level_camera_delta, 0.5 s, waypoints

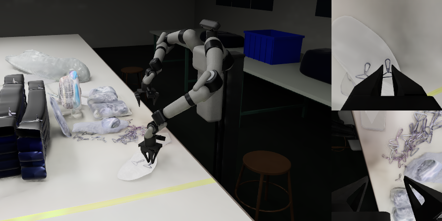R -115 678 1970, 0 100 1, -95 0 -31, 89. L -73 812 1505, 1 100 0, 85 -1 -53, 21. Camera 830, 0 34 94, 100 0 0

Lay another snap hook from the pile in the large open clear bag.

L500493502500500500501
